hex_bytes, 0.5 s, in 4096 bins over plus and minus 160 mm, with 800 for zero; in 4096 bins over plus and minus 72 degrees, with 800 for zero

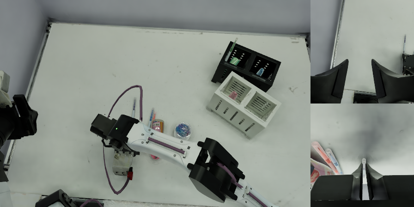R -77 833 262, 1 98 21, -100 0 7, 7. L -330 578 228, -5 57 82, 100 -1 7, 51. Camera 845, 1 91 41, 100 -1 0

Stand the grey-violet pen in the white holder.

7F77FF7F47FA7EF800FFF8008008008008008006E9
